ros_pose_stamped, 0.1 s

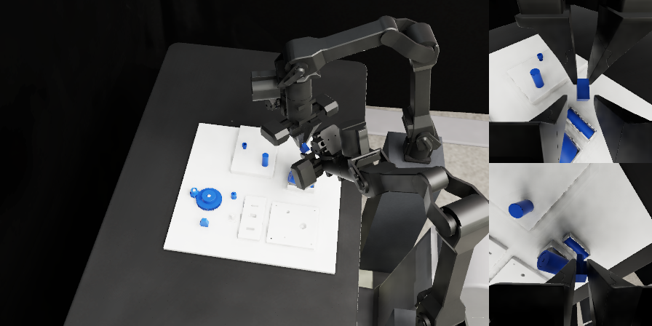R 298 -165 98, -12 12 -98, -73 -68 1, 8. L 277 -141 88, 59 -61 -52, -72 -69 -1, 28. Camera 321 694 1096, 8 -61 -79, -99 -13 0
right_pose: {position: {x: 0.2984, y: -0.1646, z: 0.0977}, orientation: {x: -0.914, y: 0.396, z: 0.081, w: 0.032}}
right_gripper: {position: 0.0084}
left_pose: {position: {x: 0.2772, y: -0.1413, z: 0.0882}, orientation: {x: 0.802, y: -0.342, z: 0.451, w: 0.189}}
left_gripper: {position: 0.0275}

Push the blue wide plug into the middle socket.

right_pose: {position: {x: 0.2982, y: -0.1647, z: 0.0975}, orientation: {x: -0.914, y: 0.396, z: 0.081, w: 0.032}}
right_gripper: {position: 0.0022}
left_pose: {position: {x: 0.2786, y: -0.1432, z: 0.0891}, orientation: {x: 0.801, y: -0.345, z: 0.450, w: 0.190}}
left_gripper: {position: 0.0277}
